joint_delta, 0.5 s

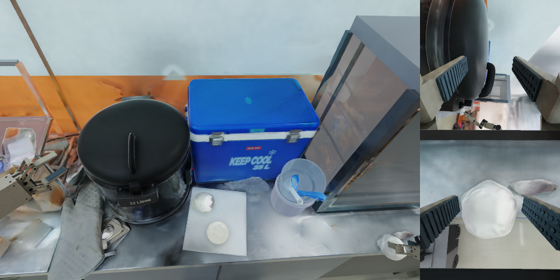R joints 48 60 40 110 -88 -41 45, 307 -623 54, 53 0 -85, 0 -100 0, 75. L joints -101 33 133 -79 138 75 15, 490 564 410, 75 -66 -5, 7 1 100, 58. Camera 52 180 988, 66 -8 -75, -8 -100 4

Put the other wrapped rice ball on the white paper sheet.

R476474514496532500456501 L500500500500500500500498
